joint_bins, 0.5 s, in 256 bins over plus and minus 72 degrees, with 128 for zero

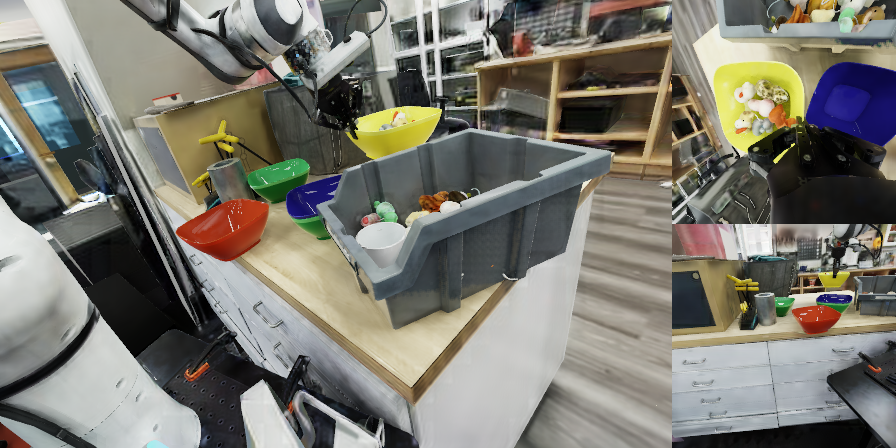R joints -7 2 2 -125 -17 144 -49, 610 -81 201, 31 -21 -93, -75 55 -37, 3. Camera -20 -419 357, 72 52 -46, 47 -85 -22

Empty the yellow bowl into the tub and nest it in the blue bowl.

131 124 130 146 140 90 177 1
